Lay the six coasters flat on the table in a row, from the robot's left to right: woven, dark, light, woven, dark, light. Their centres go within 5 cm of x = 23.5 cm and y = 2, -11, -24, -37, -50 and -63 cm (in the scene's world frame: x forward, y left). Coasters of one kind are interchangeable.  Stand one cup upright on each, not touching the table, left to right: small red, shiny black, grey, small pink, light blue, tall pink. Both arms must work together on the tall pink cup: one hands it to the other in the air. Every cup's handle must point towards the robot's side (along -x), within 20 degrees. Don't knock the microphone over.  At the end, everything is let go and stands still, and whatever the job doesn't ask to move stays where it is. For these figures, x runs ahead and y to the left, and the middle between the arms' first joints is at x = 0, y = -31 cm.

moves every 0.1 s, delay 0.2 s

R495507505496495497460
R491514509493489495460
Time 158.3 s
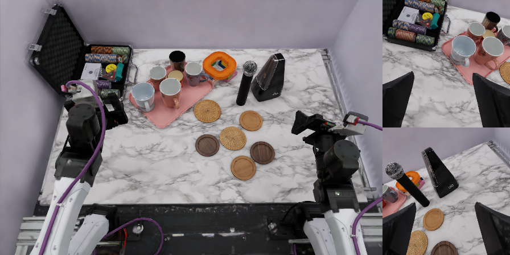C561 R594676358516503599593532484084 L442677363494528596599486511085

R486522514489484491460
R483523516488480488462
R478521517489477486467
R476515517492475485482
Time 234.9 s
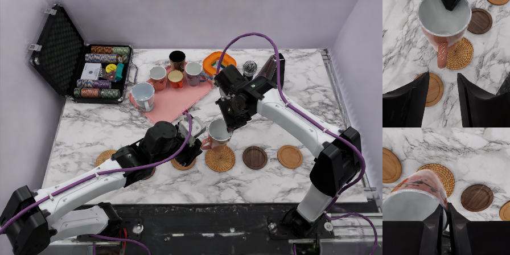C561 R534701363487594530593501538007 L505700342570548552559501419036

R533496496502483497494 L476500535499493505500
R543498493502478496494 L479492539501493504500
R547500492502476495494 L479491542502493503500
R545502491502473494494 L478492542501493504500
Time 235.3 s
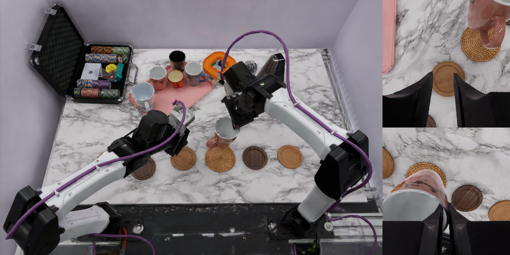C561 R541699364485593532590499545007 L494705351559557557568503427030

R543504491501471494494 L478493541501493504500
R543505490501470494494 L478493541501493504500
R543506489500470494494 L478494541501493504500
R543506487500470495494 L476495542501492504500
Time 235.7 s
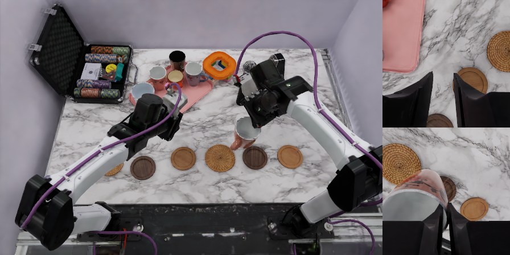C561 R556697364483592535579492561007 L487705364550560562575505435030

R542506486500469495494 L476496543500492504500
R541507486499469496494 L475498543500492504500
R540508486499468496494 L474498543500491504500
R538509485499468497494 L473500543500491504500
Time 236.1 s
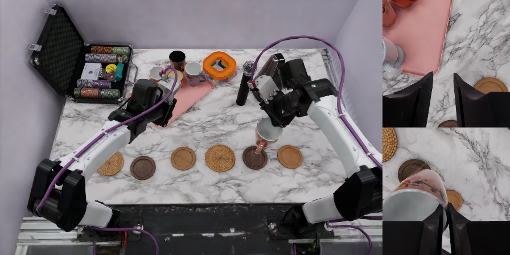C561 R571695364480591536563484576007 L481705377541563565581507442030

R534510485499469498494 L474500540500491505500
R521510484497474499494 L479498531501493504500
R511516485496478501494 L481498526501494504500
R503521486496482502494 L483498522501494503500
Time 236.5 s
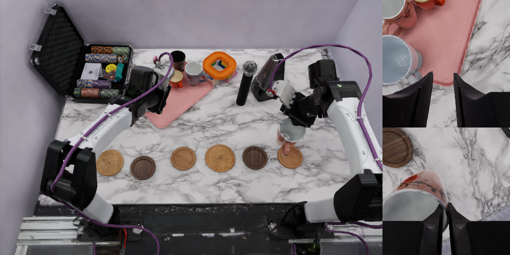C561 R585694364477591535545478587007 L475707388533566567586509449030

R501524487495485503494 L483498523502494503500
R502523488495489503494 L483498521501494503500
R500519491496491503494 L485498518501495502500
R498518492497492503494 L487495516502496502500
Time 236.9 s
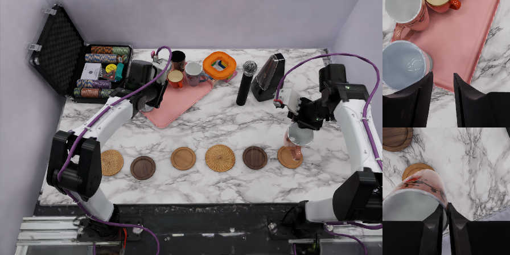C561 R590697362474591532532477592007 L472708394528568568588511453030

R497518492496493503494 L488495515502497502500
R498517492496494503494 L488496513502497502500
R498515492497494503494 L488496514502497502500
R498516492496495504494 L487497513501496502500
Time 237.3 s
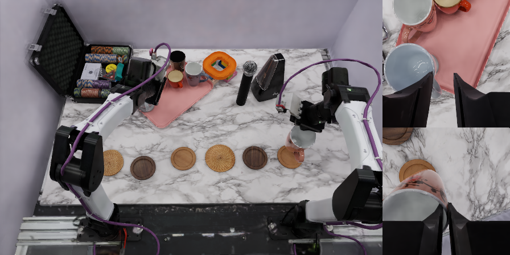C561 R591699362473591531527476593007 L470709397525568568589511456030

R496515492496495504494 L489495512502497501500
R494512492496496504494 L491494509502498501500
R493512492495497504494 L492494506
R493512492495497504494 L493494506
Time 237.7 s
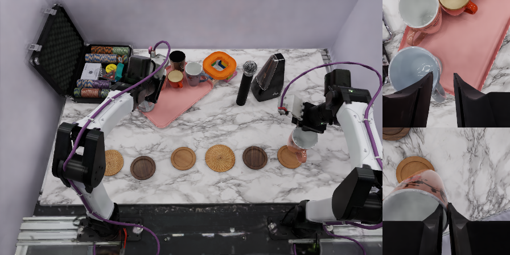C561 R593701362472591531524475594007 L468710399523569569590512457030

R493512491495498504494 L493494506
R493512491495498504494 L493494506
R494510491495499504494 L494494505
R495506494496499503494 L496496504
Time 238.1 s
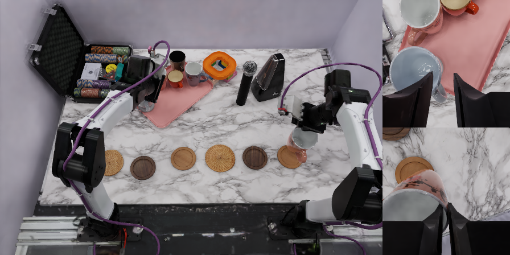C561 R592701361471591531523475594007 L468710400523569569590512458030

R497504496497499502494 L498498502
R498503496497500501494
R499504497497500500494
R500503497
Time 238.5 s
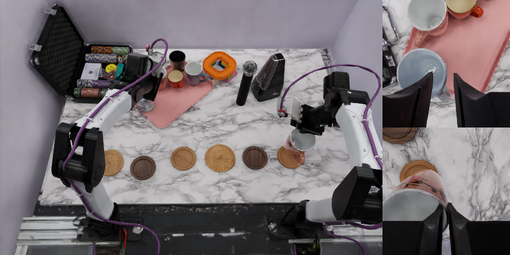C561 R591703360469590529522477595007 L467708401522568570590513459030

R500503498
R500502499
hold
hold
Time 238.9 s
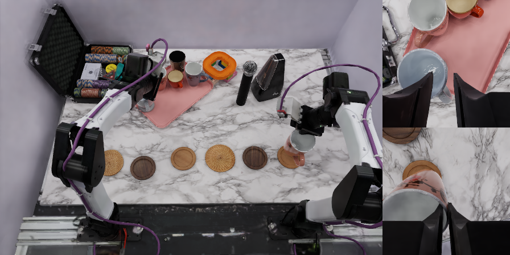C561 R591703360468591527522479595007 L466708401522568570590514459030

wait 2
R501508500496501500494
R501515500493501501494
R501522500490501501494
R501524499489500501494
R501523499489500501494
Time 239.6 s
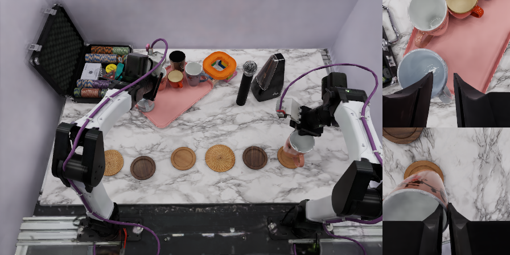C561 R591706360467592523522484596007 L466708401522568570590514459030

R501521499490500501494
R501515499492501501494
R501508501496500500494
R501502501
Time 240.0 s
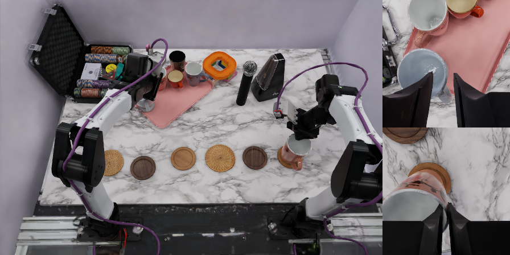C561 R591714360466593512523496597007 L466708401522568570590514459030

R501502501
R501502501498501500524
R501502501498501500524
R501502501499500500521
R501498501
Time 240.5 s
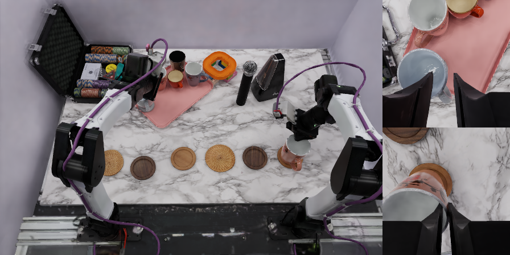C561 R591715360465593510523498597018 L466708401522568570590514459030

R501496501
R501496501
R501496501
R501491501503500499500
R500487501505500499500
R500469500513500497500
R500452498521500496500
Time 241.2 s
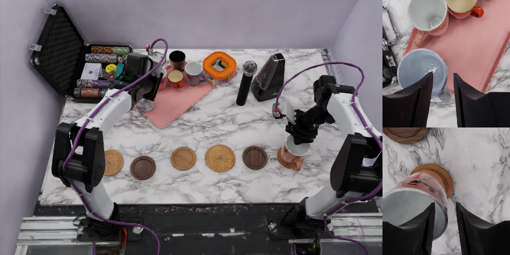C561 R591716360465593509523499597030 L466708401522568570590514459030

R500445497523500496500
R501449496522500496500
R501471497512500498500
R501490500505500499500
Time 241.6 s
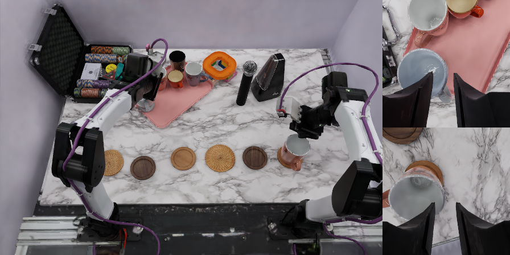C561 R591702359468591527522479595030 L466708401522568570590514459030

R501500502
R501502502
R501502502
R501502502
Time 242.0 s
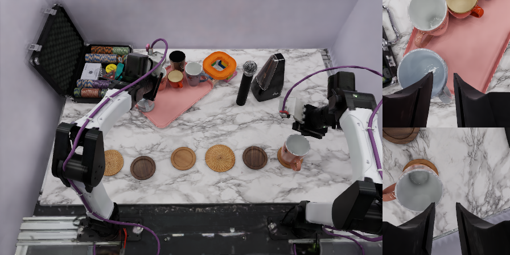C561 R591697358469589534522472594030 L466708401522568570590514459030

R501502503
R501502502
R501502502
R501502502
R501502502
R501502502
R500501502
R500501501
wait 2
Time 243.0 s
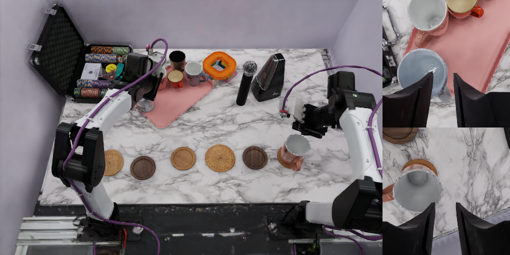C561 R591697359469589534522472593030 L466708401522568570590514459030

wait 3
R500501499
hold
hold
R504500498498507501500 L500510501497500501500
R508498498497513502500 L499520502495500501500
R513496498496521503500 L498529503493500502500
R517494498495526504500 L497534502492500502500
R518491499495529505500 L497527501493500502500
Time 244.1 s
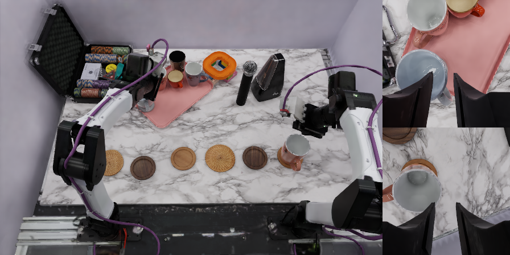C561 R592697359470589535526473593030 L466711402522570568590513458030

R518488501496530506500 L498519502495500502500
R518486501496531506500 L499508502
R517486501497531507500 L500502502
R517486500497531507500
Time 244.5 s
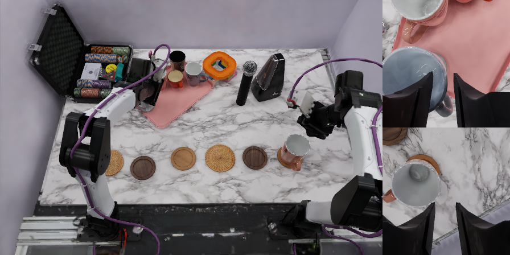C561 R597697358475590537549479585030 L465720402519575563590512458030

R516487499497531507500
R516486499498531507500
R516486499498531507500
R517486499499531508500 L500500500500501500470
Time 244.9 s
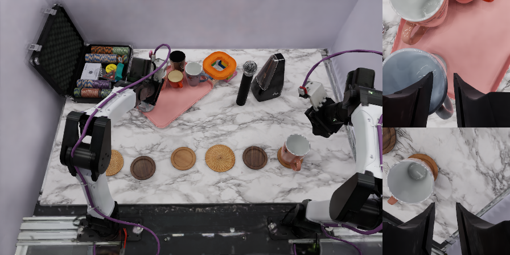C561 R602695358480589540571485569030 L465720402519575563590512458030

R517486500499531508500 L500500499500501500470
R517486501500531508500 L500500499500501500481
R516486502501531507500 L500502498499500500492
R514486502501527506500 L500502498499500500492
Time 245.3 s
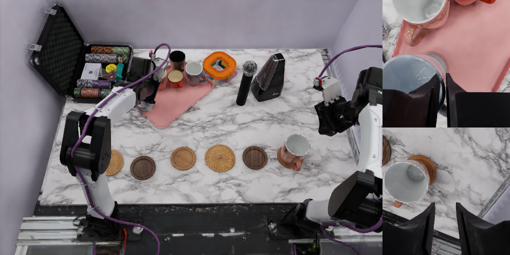C561 R608693358485589543588492548030 L465720403519575563590513458009

R513487503502523505500 L500502498499500500492
R509487505503516502500 L500502498
R506489505503511501500 L500502498
R504490506503507500500 L500491498
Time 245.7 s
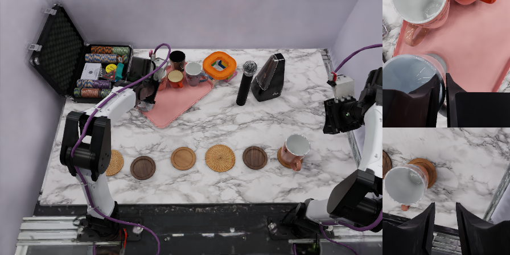C561 R611692357489589544596499527030 L465720403519575563590513458009

R504490506503505499500 L500482498
R505490506504504498500 L500476498
R505490506504503498500 L500472500
R504490506503502498500 L499470502
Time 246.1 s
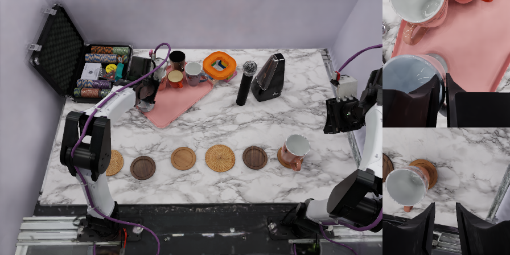C561 R611692357490589544598500522030 L465719402520576561589511457009

R503492504503502499500 L499470503503499500492
R502496502 L499471503504498500492
L499469506506498499492
L500467509508499499492
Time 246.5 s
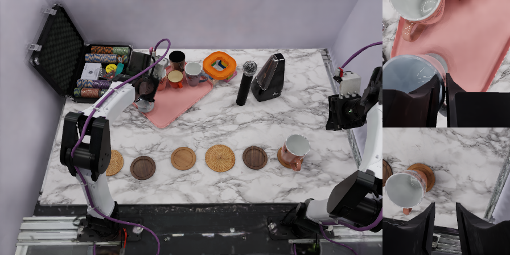C561 R613689358492588547598498519030 L465716400520579557589510456009

R499501498 L501463511509499499492
R499501498 L501461513510499498492
R499501498 L501462514511499498492
R499501498 L501466513511499498492
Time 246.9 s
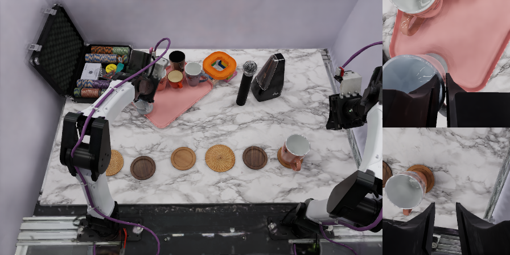C561 R613689359493588547598498519030 L465715398519581555589509455009

R499501498 L501469512510499498492
R499501498 L501469512510498498492
R499501498 L501469513510499498492
R499501498 L501468513511499498492
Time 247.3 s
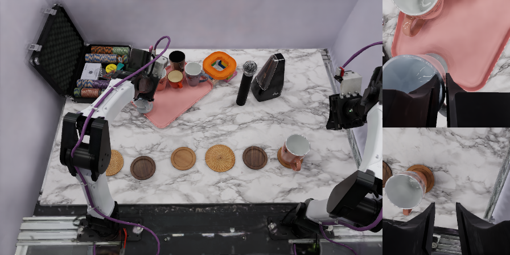C561 R613689359493588547598498519030 L465714398519581555589509455009

R499501498 L501469513511499498492
R499501498 L500474510509499499492
R499502499 L500480508507499499492
R499502499 L500487507505499499492
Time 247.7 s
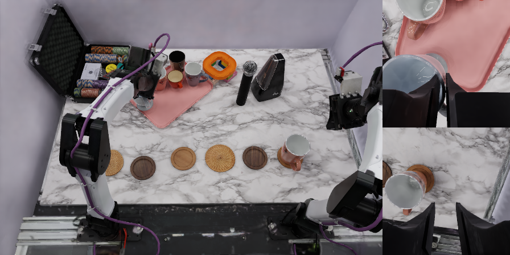C561 R613689358493588548598498519030 L465711400520579557589510456009

L500496504
L500502501
L500504500
L500504499
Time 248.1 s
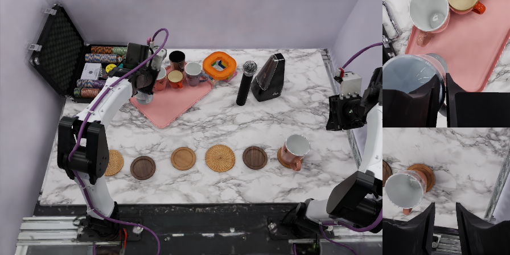C561 R613689358493588547598498519030 L466706402520575562589512457009

L500504499
L499504499
L500504499
L500504499
L500504499
L500504499
L500504499
L513504492
L526503484500502500492
L533503481
L542503474499504500492
L544499473500504499492
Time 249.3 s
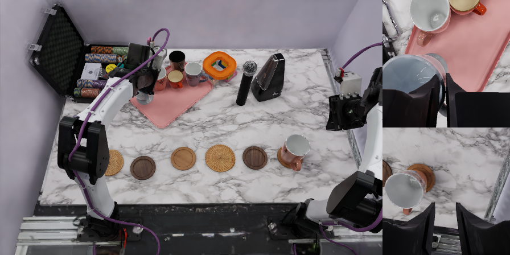C561 R613689358493588547598498519030 L467707401519575563590512458009

L542497473
L540497472501502500492
L540498472501502500492
L540499472
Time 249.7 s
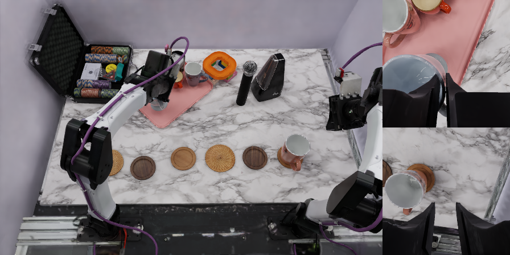C561 R613689358493588547598498519030 L481707394523576561588511453009

L539500472500501500492
L538500472500501500492
L537500472
L537501472500501501492
